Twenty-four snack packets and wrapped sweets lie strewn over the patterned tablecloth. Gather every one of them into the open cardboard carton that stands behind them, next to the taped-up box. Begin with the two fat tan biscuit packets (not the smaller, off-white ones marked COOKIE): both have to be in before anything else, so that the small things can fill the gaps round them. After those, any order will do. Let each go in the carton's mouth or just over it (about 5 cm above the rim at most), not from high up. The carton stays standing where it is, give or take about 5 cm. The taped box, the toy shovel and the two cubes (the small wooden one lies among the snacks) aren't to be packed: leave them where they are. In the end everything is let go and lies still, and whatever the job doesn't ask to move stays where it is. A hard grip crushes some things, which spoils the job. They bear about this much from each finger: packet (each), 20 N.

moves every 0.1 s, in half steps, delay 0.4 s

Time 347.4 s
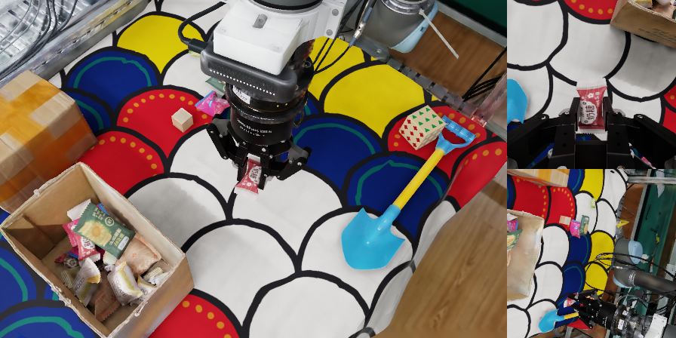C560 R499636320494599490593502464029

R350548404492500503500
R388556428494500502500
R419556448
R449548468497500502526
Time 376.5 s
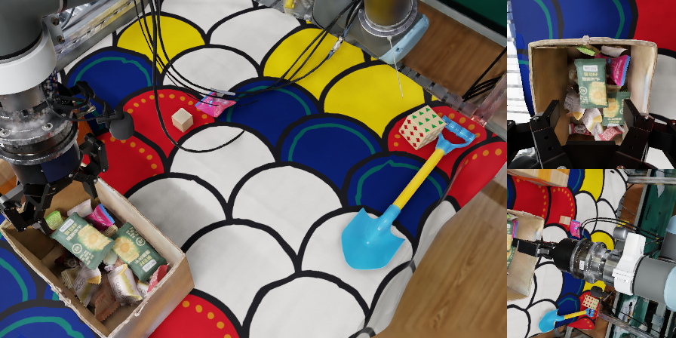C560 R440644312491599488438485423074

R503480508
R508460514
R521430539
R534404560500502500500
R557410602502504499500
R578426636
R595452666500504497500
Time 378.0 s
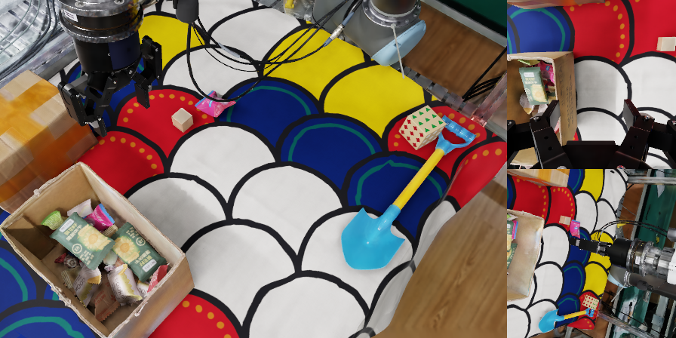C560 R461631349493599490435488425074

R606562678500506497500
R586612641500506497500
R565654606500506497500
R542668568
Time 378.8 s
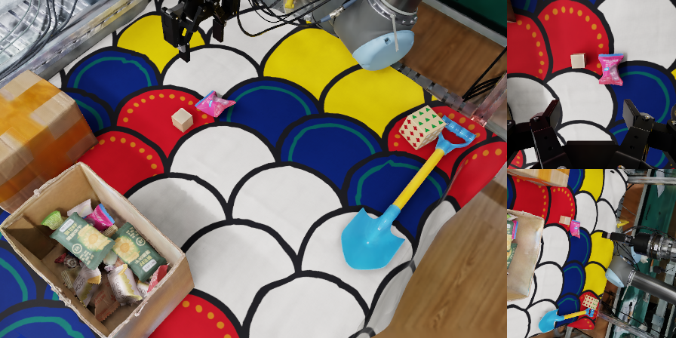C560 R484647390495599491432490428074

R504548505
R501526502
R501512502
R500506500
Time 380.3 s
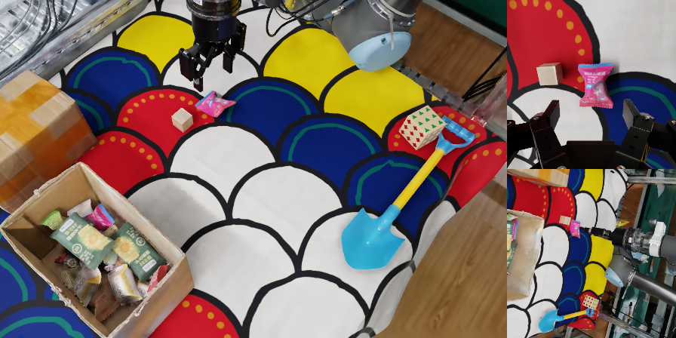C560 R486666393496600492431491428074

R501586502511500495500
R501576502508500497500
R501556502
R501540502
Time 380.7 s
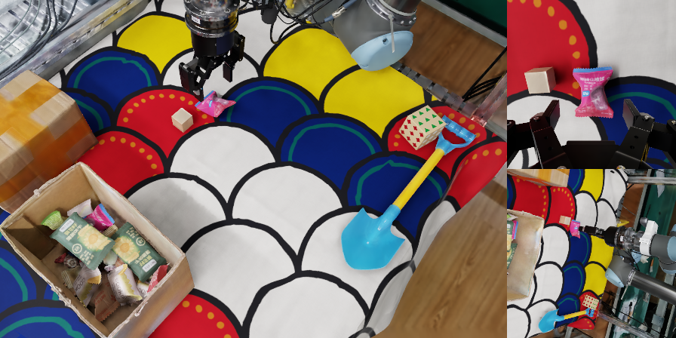C560 R486675393499600497430497428074

R503526500502500499480
R503516500500500500480
R501510502500500500474
R501506502500500500474
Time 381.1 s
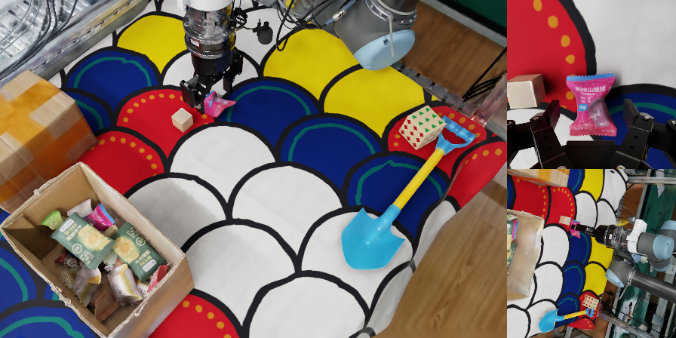C560 R486684393500600500430500428074

R500504500500500500486
R500502500500500500495
R500488500
R500472500
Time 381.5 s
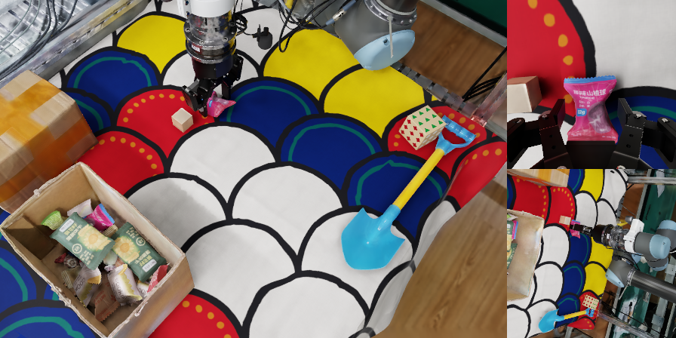C560 R486685393500600500430500428054

R500440497
R496408495
R495380494
R496358491
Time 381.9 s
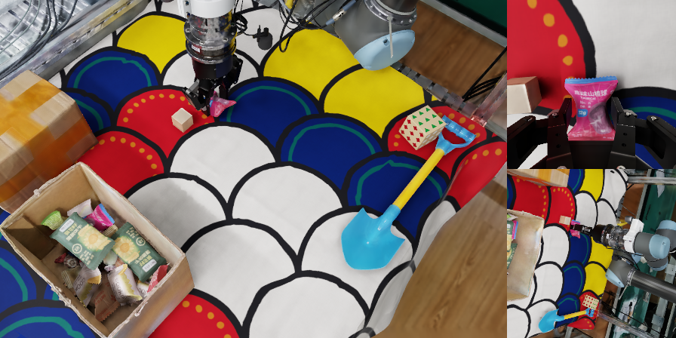C560 R486685393500600500430500428048

R497364492
R497374492
R499410496
R499440496
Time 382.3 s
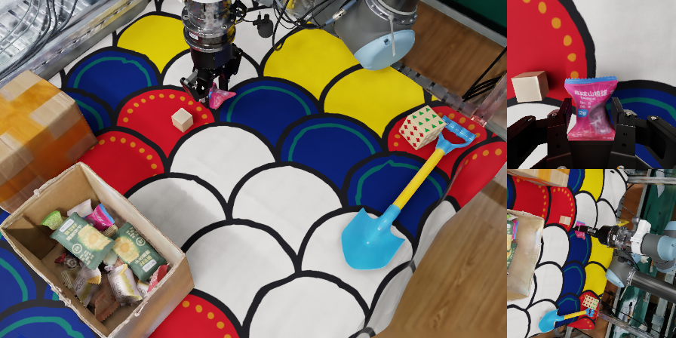C560 R486674392500600500430500428048

R500466497
R499482498
R500490500
R500492500
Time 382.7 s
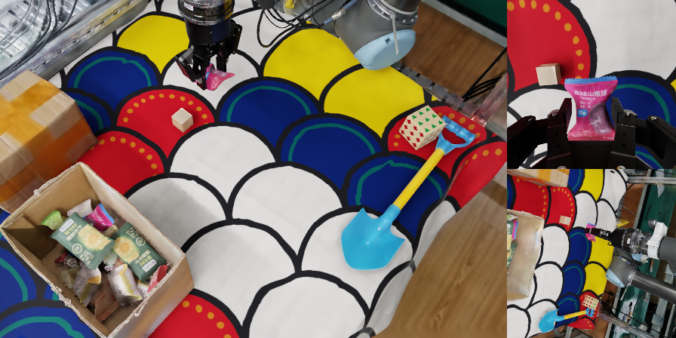C560 R485661392500600500430500428048

R500494500
hold
hold
hold
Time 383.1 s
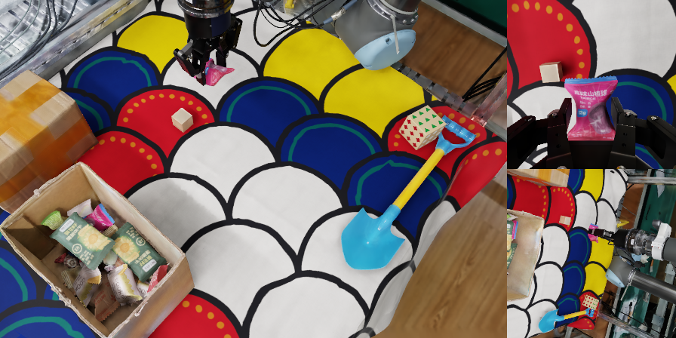C560 R486659392500600500430500428048

hold
hold
R498478497498500501500
R497454492
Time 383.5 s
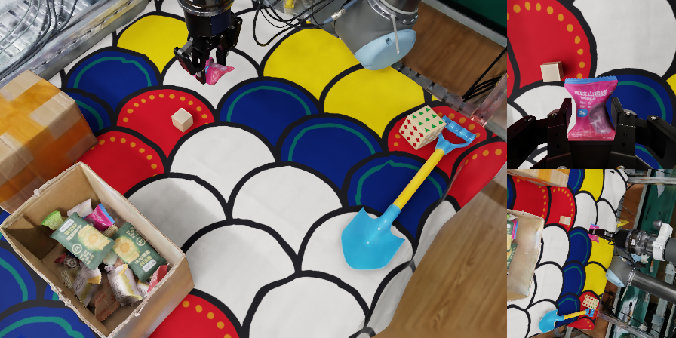C560 R485658392500600500430500428048

R490414480498500504500
R484382467496500505500
R464370430495500504500
R445370399494500505500
R427398363494500505500
R415428337494500505500
R405456319495500504500
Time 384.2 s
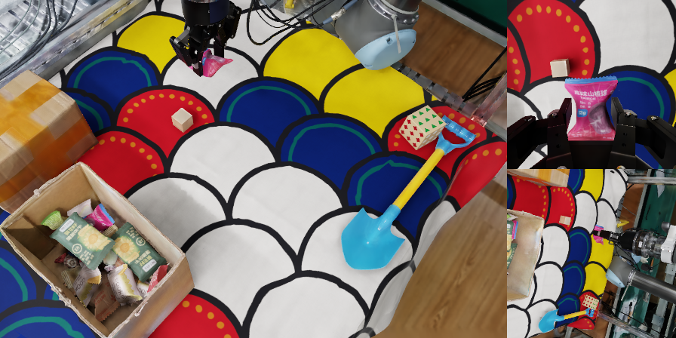C560 R483645387498600498430497428048

R400474310495500504500
R397486302495500504500
R396492301494500505500
R395496299494500505500
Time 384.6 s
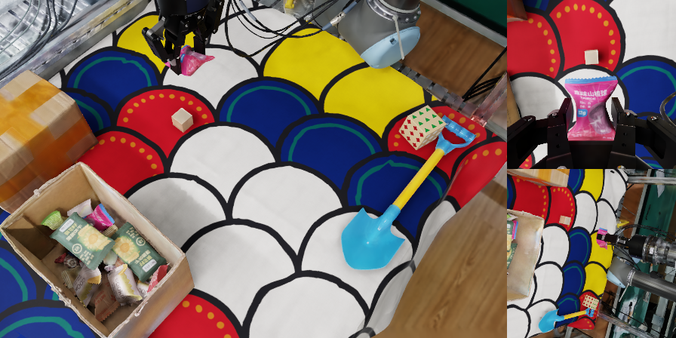C560 R475635372496600496430494428048

R395500299494500505500
R395510299494500505500
R396520301494500505500
R409540326494500505500
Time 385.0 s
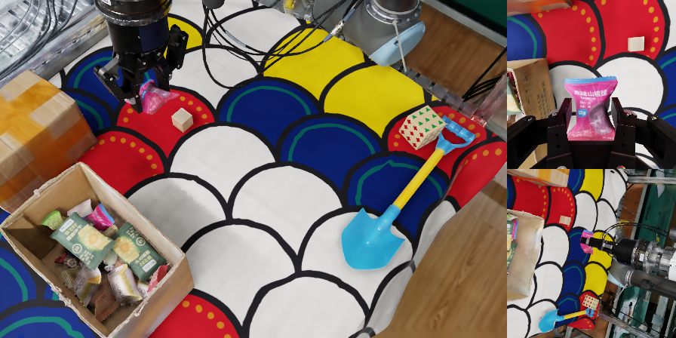C560 R462633349495600493431492429048

R423558351495500504500
R444562390
R459562421497500502500
R475552452497500502531
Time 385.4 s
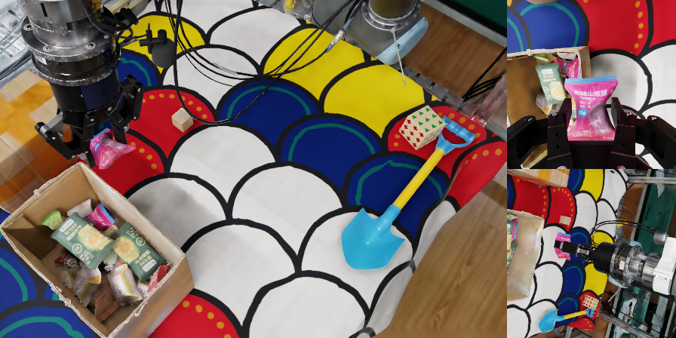C560 R450634325493599491431488429048

R484542472498500501531
R492528486498500501531
R498522494500500500531
R499514498500500500520
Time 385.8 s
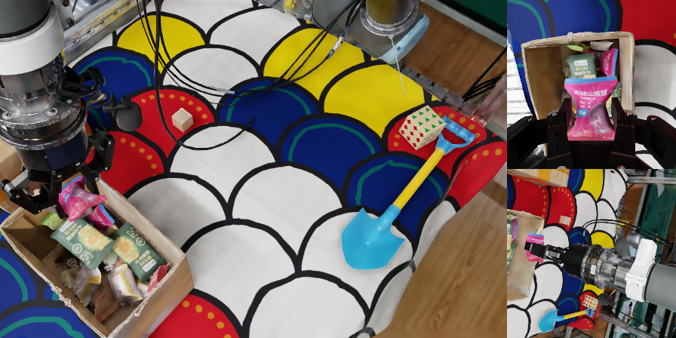C560 R443641312491599489431486429048

R499510498500500500505
R500508500
R500506500
R500506500
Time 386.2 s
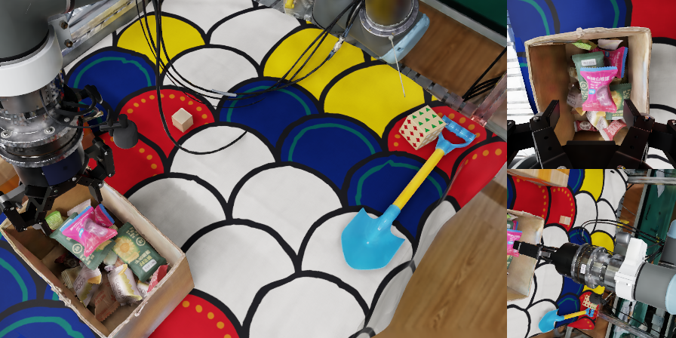C560 R442643311491599488431485429079

hold
hold
hold
hold
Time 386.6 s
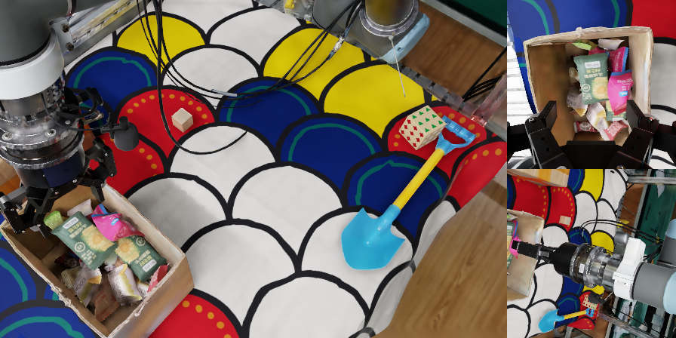C560 R442644310491599488431485429079

hold
R500482500502500499500
R500466503503500498500
R495434516506500495509
R490408530508500494509
R475406568510500493509
R462410604511500492509
R452430634511500492500
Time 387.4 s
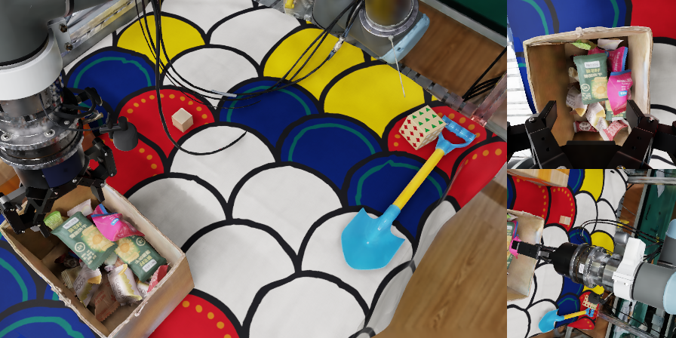C560 R442642311492599489431486429079

R445450655511500492500
R447464651511500492500
R450472638510500493500
R462478610508500494500
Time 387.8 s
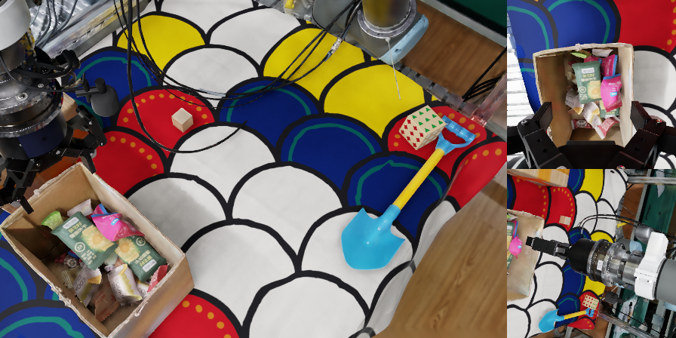C560 R438631321495600494430493429088

R472484583506500495500
R481486556
R489490533
R494490519
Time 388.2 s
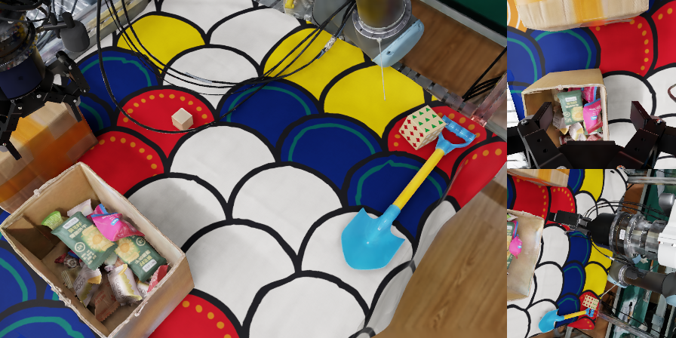C560 R433629336499600498430498428088

R497492510
R499492506
R498492504
R500492503
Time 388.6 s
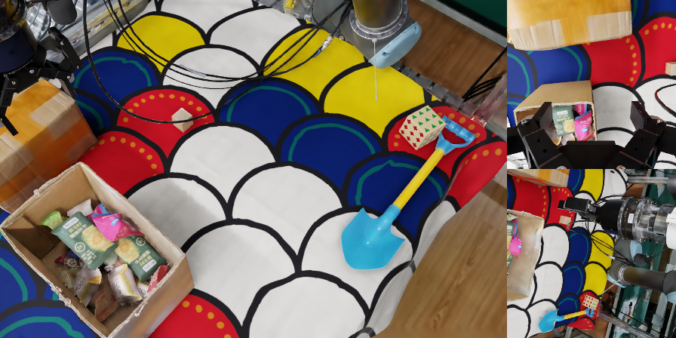C560 R431628342500600500430500428088

R500494503
hold
hold
hold
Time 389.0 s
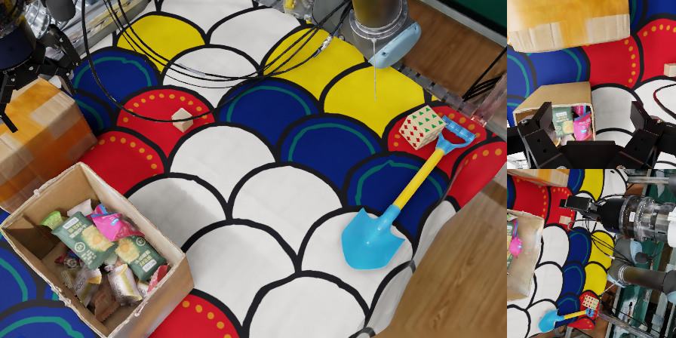C560 R430628343500600500430500428088

hold
hold
hold
hold
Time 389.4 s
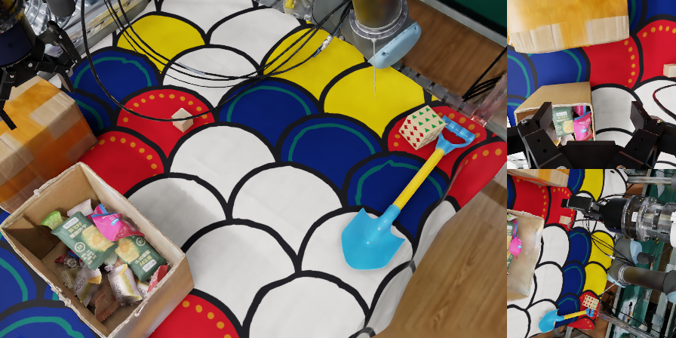C560 R430627343500600500430500428088

hold
hold
hold
hold
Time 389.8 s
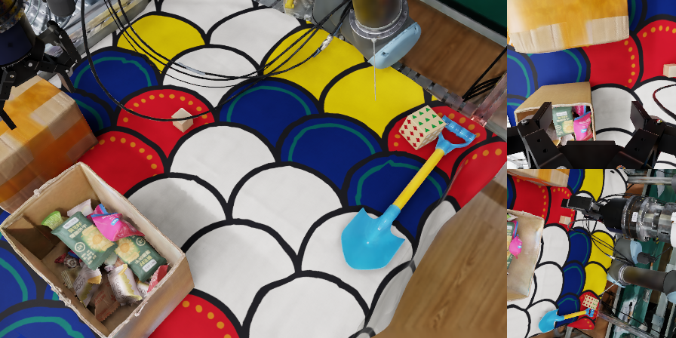C560 R430627343500600500430500428088

hold
hold
hold
hold
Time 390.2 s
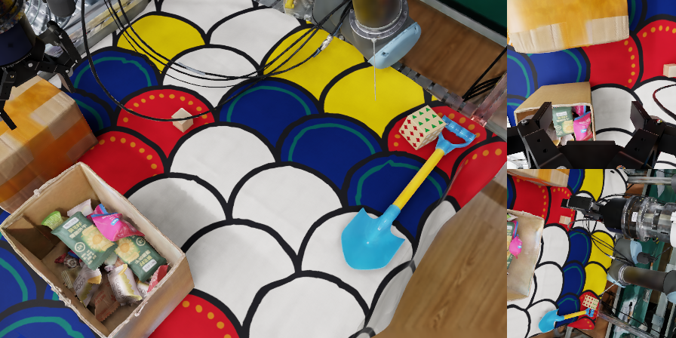C560 R430627343500600500430500428088

hold
hold
hold
hold
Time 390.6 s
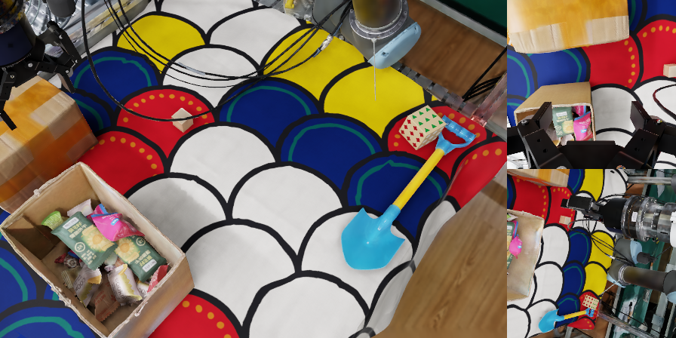C560 R430627343500600500430500428088

done
